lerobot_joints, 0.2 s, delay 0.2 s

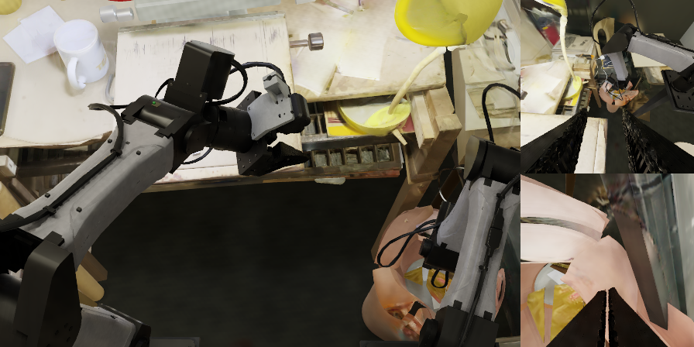R joints -20 174 58 51 27 -13, 275 -418 -303, 19 -57 -80, -28 -81 51, 3. L joints -24 82 59 -26 44 40, 281 -24 191, 14 -83 -54, -99 -15 -3, 49. Camera -114 7 854, 46 3 -89, 2 -100 -2
{"right_j1.pos": -20.4, "right_j2.pos": 173.6, "right_j3.pos": 57.9, "right_j4.pos": 50.7, "right_j5.pos": 27.2, "right_j6.pos": -13.1, "right_grip.pos": 4, "left_j1.pos": -24.1, "left_j2.pos": 82.0, "left_j3.pos": 59.0, "left_j4.pos": -25.6, "left_j5.pos": 44.2, "left_j6.pos": 40.2, "left_grip.pos": 52}

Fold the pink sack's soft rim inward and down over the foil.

{"right_j1.pos": -20.8, "right_j2.pos": 182.0, "right_j3.pos": 63.1, "right_j4.pos": 51.3, "right_j5.pos": 28.6, "right_j6.pos": -12.2, "right_grip.pos": 4, "left_j1.pos": -24.1, "left_j2.pos": 82.0, "left_j3.pos": 59.0, "left_j4.pos": -25.6, "left_j5.pos": 44.2, "left_j6.pos": 40.2, "left_grip.pos": 53}
